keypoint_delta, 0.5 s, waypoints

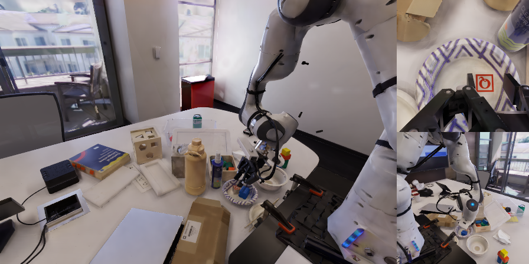R 189 585 639, -49 87 -6, -15 -1 99, 41. Camera 655, 1 47 88, 100 -2 0

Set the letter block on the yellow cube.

R492538501501500491498501500
